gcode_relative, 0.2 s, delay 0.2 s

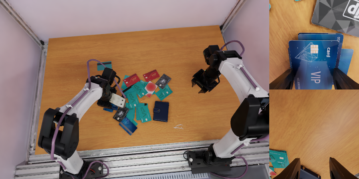R 328 -292 93, -11 14 -98, -81 -58 1, 37. L 322 157 26, 1 -3 -100, -93 36 -2, 53. Camera 68 32 864, 34 -1 -94, -9 -100 -2

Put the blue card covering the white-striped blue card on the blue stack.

T1 G91 G1 X0.0 Y0.0 Z0.0 A0.0 B0.0 C0.0 S37.0
T2 G91 G1 X0.0 Y-0.2 Z0.3 A0.0 B0.0 C0.0 S48.8
